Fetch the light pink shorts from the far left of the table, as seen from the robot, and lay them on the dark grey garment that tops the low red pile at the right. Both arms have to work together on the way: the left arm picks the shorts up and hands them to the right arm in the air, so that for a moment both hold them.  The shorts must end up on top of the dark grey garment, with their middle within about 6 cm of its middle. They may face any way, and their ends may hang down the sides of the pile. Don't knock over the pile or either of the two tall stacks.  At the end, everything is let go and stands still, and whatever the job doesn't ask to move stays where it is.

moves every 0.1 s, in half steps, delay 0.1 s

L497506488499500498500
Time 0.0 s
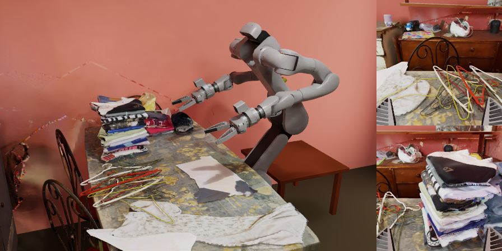C520 R483657757412536468466500594119e642607793 L528657635412535468465497593119e681605689

L493510475500502496500
L481522449500504489488
L471528425500506485488
L459532404498508481483
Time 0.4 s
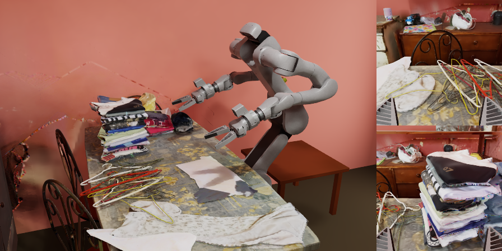C520 R483657757412536468466500594119e642607793 L526662625415543469466501594106e676615681

L454534393497510479489
L451536386497510479483
L450536384497510479489
L452536383497510479483
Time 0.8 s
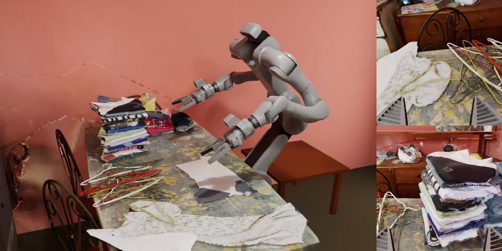C520 R483657757412536468466500594119e642607793 L519672602421556474473507596082e661631657

L455536380496510477489
L458538377496510476483e424458350
L458538377496508476488e424440361
L461538375496508476483
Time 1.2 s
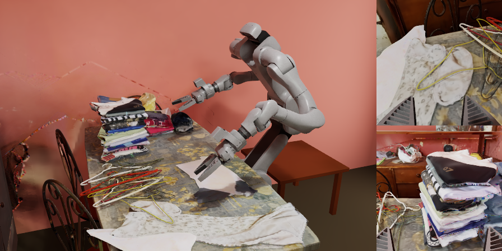C520 R483657757412536468466500594119e642607793 L511682579431569478481512598057e644627629

L462534372496508477489
L460536371495508478485
L458538368493508479490
L458532377493506485500
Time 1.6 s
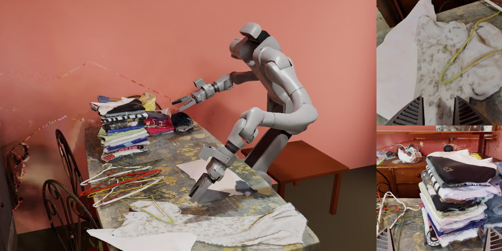C520 R483657757412536468466500594119e642607793 L504697558444581484492514599035e625614610

L456524382493502490500
L457520410494502492500
L458508427496502495500
L468500453
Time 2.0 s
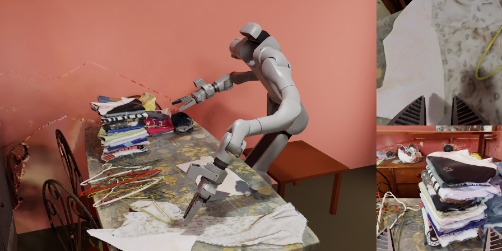C520 R483657757412536468466500594119e642607793 L499707540451586483496518598035e607608604

L473496470
L488498488
L494496496
hold
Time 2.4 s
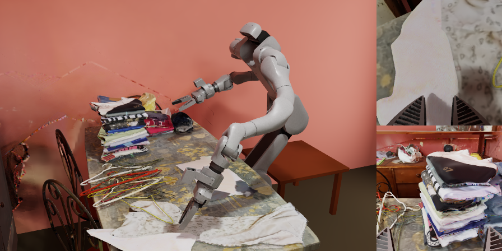C520 R483657757412536468466500594119e642607793 L496706537450585482495518598035e600607603

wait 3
L497504497
L495508498
L491510500
L494506501
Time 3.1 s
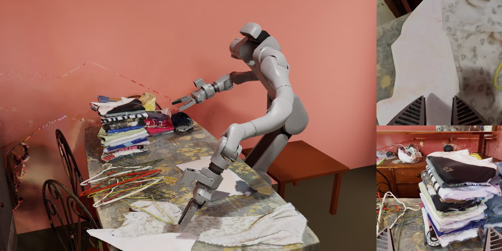C520 R483657757412536468466500594119e642607793 L495707536450585482495518598035e599607603

L494506501
L495508498
L492510497499500498500
L493506499
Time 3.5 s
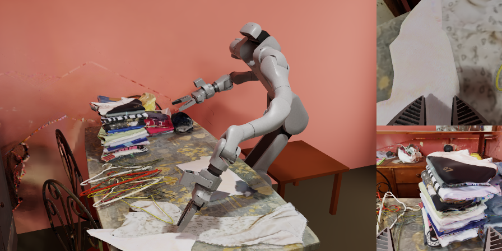C520 R483657757412536468466500594119e642607793 L495709536451585482496518598035e597607603

L491504500
L495508498
L493510499
L494506501
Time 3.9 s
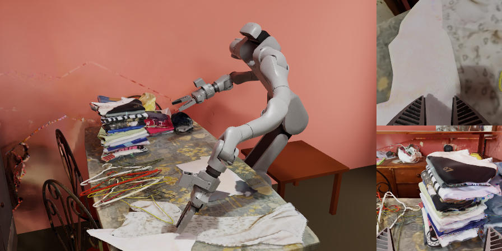C520 R483657757412536468466500594119e642607793 L493711536451585482495518598035e595608604

L494506501
L493508499
L493510499
L493506499
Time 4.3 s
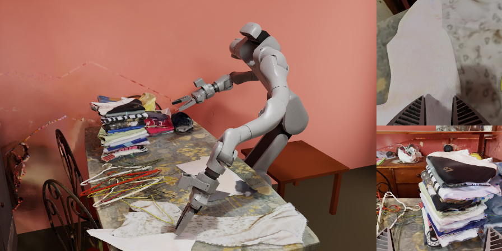C520 R483657757412536468466500594119e642607793 L492712535451585482496518598035e592608604

L495506498
L493508499
L493510499
L494506501
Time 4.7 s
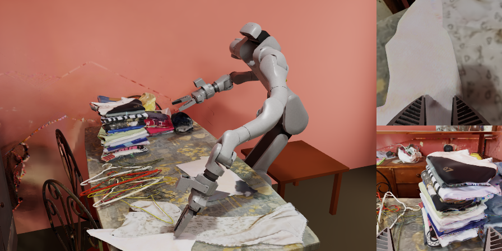C520 R483657757412536468466500594119e642607793 L491714535451585482495518598035e590608604

L496506502
L498508501
L500508500
L499506498
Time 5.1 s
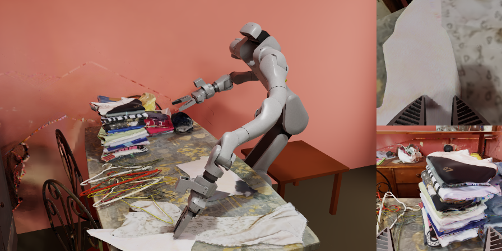C520 R483657757412536468466500594119e642607793 L491715535451585482496518598035e589608605

L499506498
L500500500
L500500500
hold
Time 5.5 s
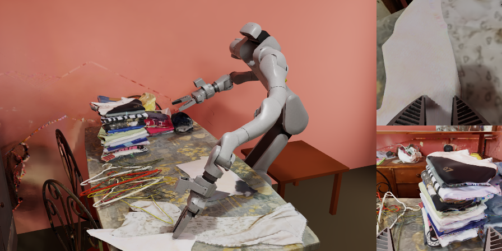C520 R483657757412536468466500594119e642607793 L490715535450585482496518598035e589608605

L504504498
L504502498500500500465
L502502499500500500465
L502502499500500500486
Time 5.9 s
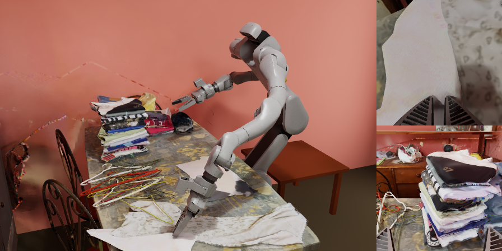C520 R483657757412536468466500594119e642607793 L490715535450585482496518598009e589608605

L502502499500500500492
L500500500500500500492
L500500500500500500492
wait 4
L502496499500498500492
L503492497502496499492
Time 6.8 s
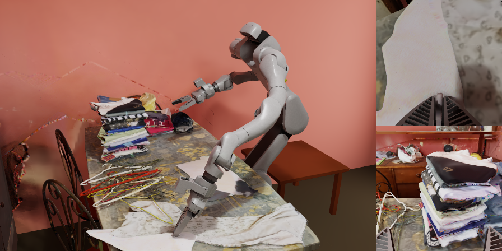C520 R483657757412536468466500594119e642607793 L490715535451585482496519598009e589608605

L505482491503490501492
L503472488504486500492
L508462483505482502492
L504446479506478504492
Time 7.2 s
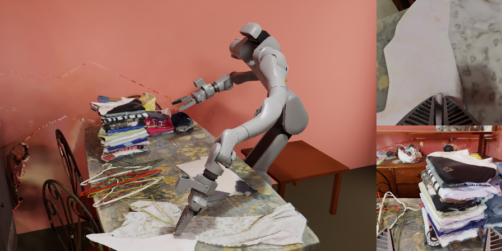C520 R483657757412536468466500594119e642607793 L492710532452585479486516598009e590607604

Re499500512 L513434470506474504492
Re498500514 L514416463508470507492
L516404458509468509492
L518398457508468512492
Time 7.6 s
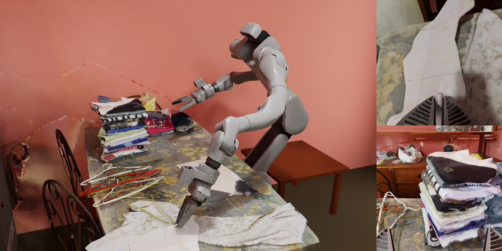C520 R483657757412536468466500594119e641607794 L495695525453584474466510593008e593604602

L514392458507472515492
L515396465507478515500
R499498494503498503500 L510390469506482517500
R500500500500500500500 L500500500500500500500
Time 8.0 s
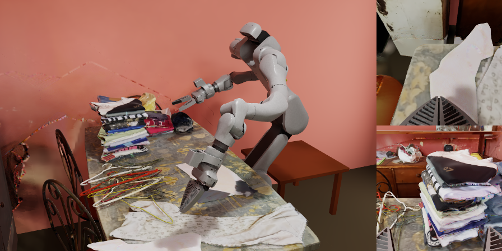C520 R483657757412536468466499594119e641607794 L499673517449580469449501586000e596601601

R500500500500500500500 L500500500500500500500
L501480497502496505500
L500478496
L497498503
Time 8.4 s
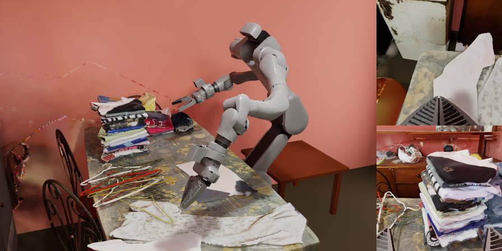C520 R483657757412536468466500594119e641607795 L499673516449580468449501586000e597600601

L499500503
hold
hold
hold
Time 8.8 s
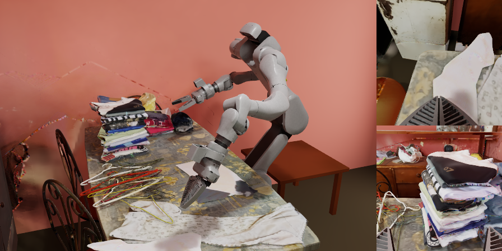C520 R483657757412536468466499594119e641607795 L499673516449580469449501586000e597600601

hold
L499508507501504497514
L499518512500506496508
L496538520497512493521
L495560528495520489515
L497580537497522488522
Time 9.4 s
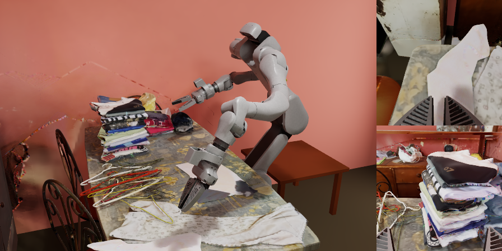C520 R483657757412536468466499594119e641607795 L497681522450583473457504590021e597601601

L499588536497520488515
L498590538498516490507
L497584537499514492500
L500572529498510495500
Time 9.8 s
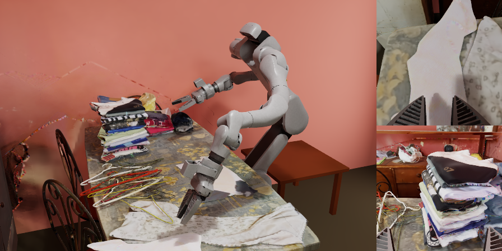C520 R483657757412536468466499594119e641607795 L497698529453586478469508595034e595605603

L497558523498506496500
L499540513
L499524507
L501512502
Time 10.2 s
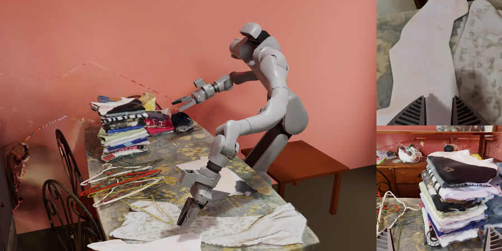C520 R483657757412536468466499594119e641607795 L496706533454586479471508595034e594608604

L502506499
hold
L498498496
L498498496
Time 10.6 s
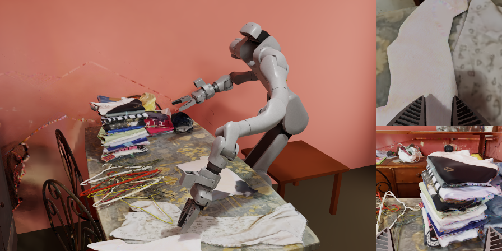C520 R483657757412536468466499594119e641607795 L496707533454586479471508595034e594609604

hold
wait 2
L499504498500502500500
L501510497
L500512500
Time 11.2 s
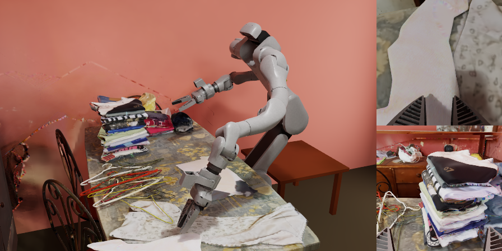C520 R483657757412536468466499594119e641607795 L497708532454586478472509596034e594609604

L498512501
L498510501
L498510501500502500500
L500512500
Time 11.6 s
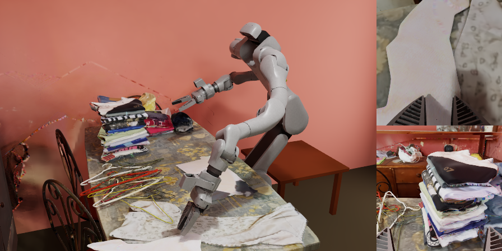C520 R483657757412536468466499594119e641607795 L496710532454586478472509596034e593609604

L500512500
L498512501
L498512501500502500500
L498510501
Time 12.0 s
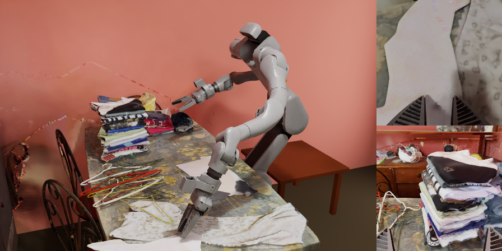C520 R483657757412536468466499594119e641607795 L496712532454586479473509596034e592609605

L498510501
L499510503
L499510503
L501508502
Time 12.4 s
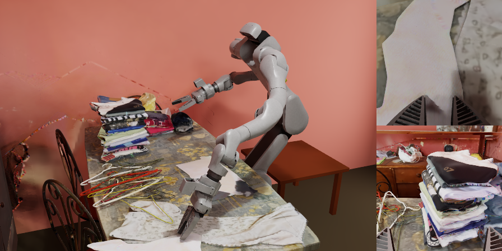C520 R483657757412536468466499594119e641607795 L496714532454586479473509596034e591610605

L501506502
L500506500
L500508500
L499506503
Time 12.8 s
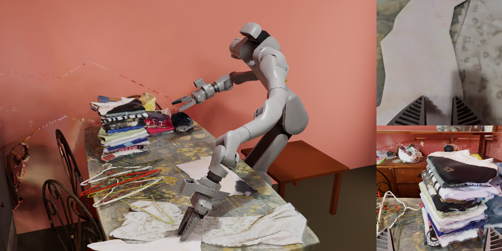C520 R483657757412536468466499594119e641607795 L496715532454586479473509596034e591610605

L500500500
hold
hold
hold
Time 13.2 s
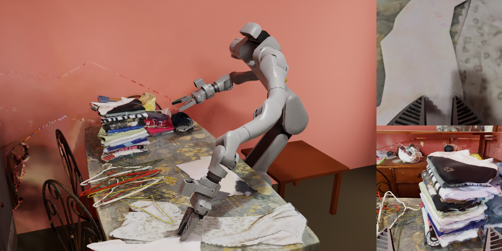C520 R483657757412536468466499594119e641607795 L496715531454586479473509596034e590610605

L501502502500500500465
L501502502500500500465
L500502500500500500486
L500500500500500500491
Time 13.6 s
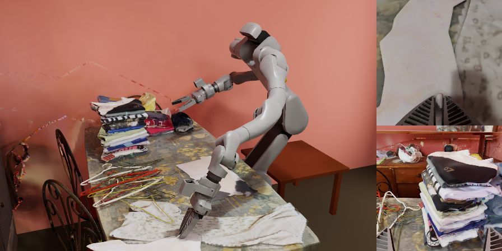C520 R483657757412536468466499594119e641607795 L496715531454586479473509596009e590610605

L500500500500500500491
L501500502500500500491
hold
hold
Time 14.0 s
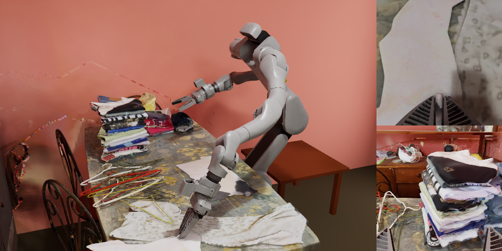C520 R483657757412536468466499594119e641607795 L496715532454586479474510596009e590610605

hold
hold
R500500500500500500460 L500496500
R500500500500500500460 L499490498
R500500500500500500471 L501476497503496501492
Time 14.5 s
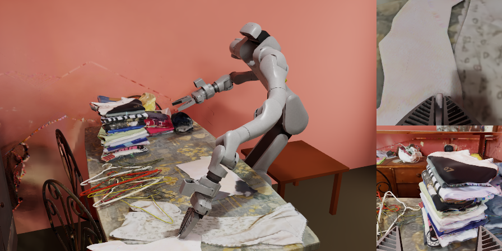C520 R483657757412536468466499594074e641607795 L496715531454586478473510596009e591609605

R500500500500500500494 L499464498503494501492
L500450496503494501492
L503442492502494504492
L503426488502492505492
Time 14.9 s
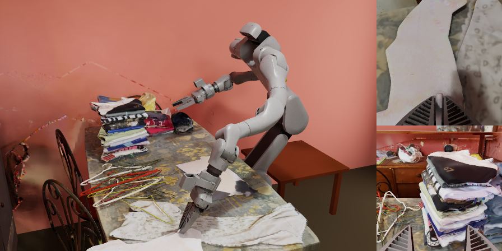C520 R483657757412536468466499594068e641607795 L496705530453586478468507595009e593607604

L508420488502490505492
L506404484501488508492
L507398481502488510492
R499498494503498503500 L507394481501488513492
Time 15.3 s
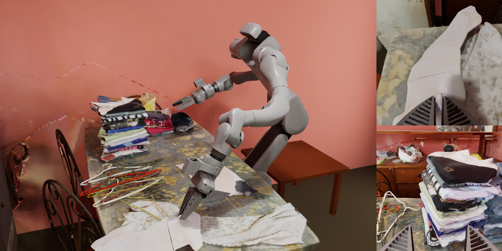C520 R483657757412536468466499594068e641607795 L498686527450583476460503592008e599604602

R501496487509498505500 L506390484502490514492
R500490471518494510500 L504394489503494516492
R499484459524490515500 L500390489504496518492
R500480445529486520500 L497390497504498518492
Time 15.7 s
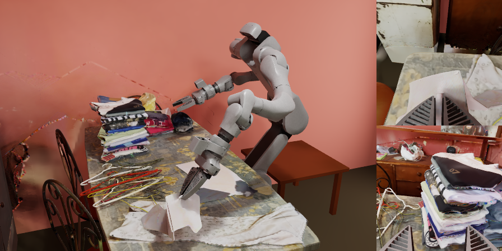C520 R483656752411535469463485592068e640607798 L498663524442577474455496589008e605601601

R500480436531486521500 L493384503505498520492
R501480434534486522500 L483390525505502520492
R501488438538486520500 L476398544505504520492e528482498
R499488439537486518500 L467418568506508517492e540468497
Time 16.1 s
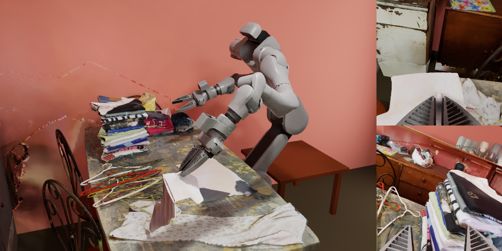C520 R484652739409528468458457580068e636611805 L494640529430568478457484589008e609597600

R498488442535486519500 L473438571503508512492
R498486442536486521500 L472448579501508508492
R499488439538486520500 L467456587503508507492e522482501
R497488440536486521500 L465462588505510506492
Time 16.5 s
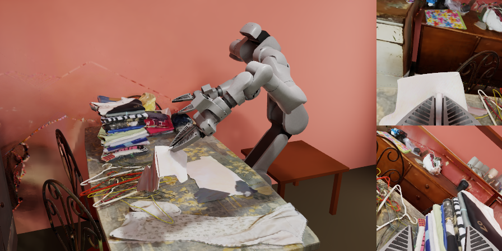C520 R484648726409523466459432561068e630620807 L487628548424563486465477591008e615594600

R496486443536488521500 L463464589504510509492
R496488443536488521500e475542474 L461470599508514507492
R494488443535488519500 L461484603510516507492e497500499
R497488440535488519500 L463486602510516507492
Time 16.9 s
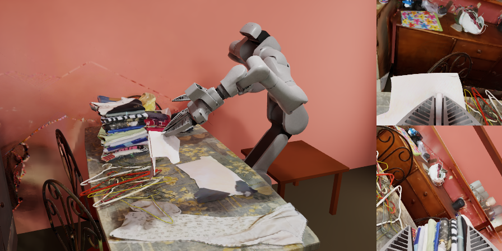C520 R485644713409519462467413535068e624628804 L479622568420559497475470592008e615594601

R495484441536488521500 L463494602511516506492
R497486440536488521500 L460496606511518506492e497488497
R500482432533486520500 L458492607511518506492e498476496
R501484429535484519500 L464494600511516506492
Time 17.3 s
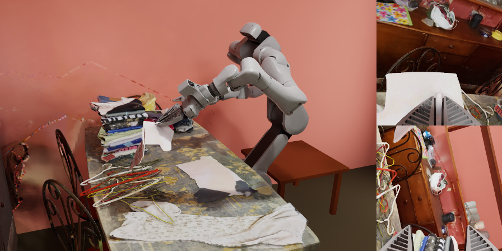C520 R484641702410516459479403508068e619635798 L472623591419556513488461591008e614594600

R500482432536484521500 L462492601511518506492
R499484430536484521500 L458490607511518506492e482484495
R498484428536486521500 L456480607512518508492e482480495
R495484421536486521500 L460480597510516508492
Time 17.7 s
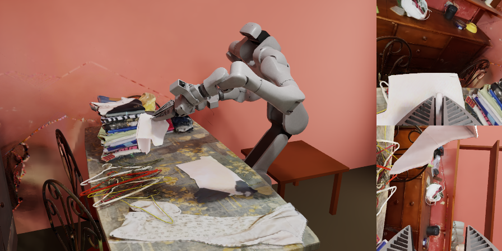C520 R484638688412514454495402480068e613641792 L464624613420553529501453588008e609593600

R490486415536484521500 L460480601513518509492
R483486409536484521500 L462482601512516508492
R479486404536486521500e440532435 L464484586510514507492e466500498
R476486408533486520500e439528433 L468482576510512507492e472492497
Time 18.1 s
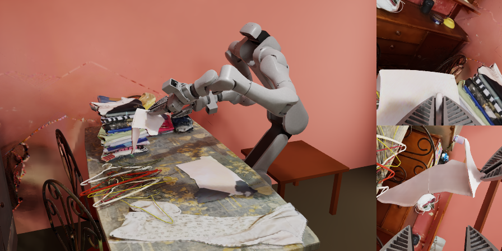C520 R482636671415514449512411456068e603647782 L458624634423548542512446583008e603595600

R477488410531486519500 L472478559508510507492
R478490427525490517500 L478482549507508506492
R484490439521492512500 L481488539506506504492
R489494461514494507500 L485490524503504503492
